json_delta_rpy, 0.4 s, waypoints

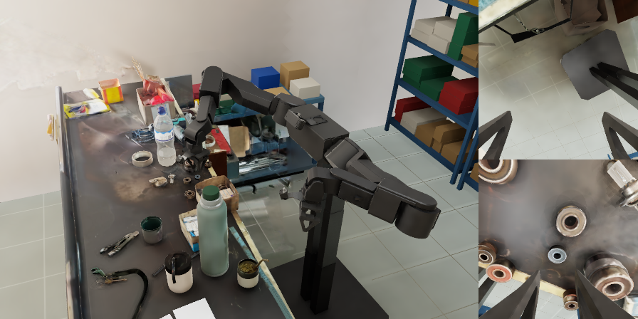R 523 -236 53, 0 0 -100, 42 -91 0, 37. L 333 295 126, 11 -7 -99, -52 -85 0, 99. Base. Camera 1033 1237 1156, -36 -74 -56, -90 43 0

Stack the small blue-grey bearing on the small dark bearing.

{"right": {"position": {"x": -1.6, "y": 2.5, "z": -38.9}, "rotation": {"roll": -0.1, "pitch": 0.8, "yaw": 0.4}, "grip": 0.38}}
